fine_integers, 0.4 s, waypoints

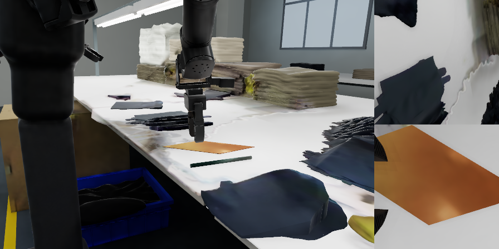R 383 -219 40, 8 2 -100, -31 -95 -4, 58. L 264 433 256, 75 -32 -58, -40 -92 -2, 94. Camera -81 -972 300, 48 84 -24, 87 -49 1
38313,-21944,3992,-30749,4844,-1126,5762,26446,43285,25648,25913,-5492,13418,9440

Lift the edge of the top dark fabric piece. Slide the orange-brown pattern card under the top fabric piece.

32551,-15578,3969,-30684,6726,-81,5846,26446,43285,25648,25913,-5492,13418,9440
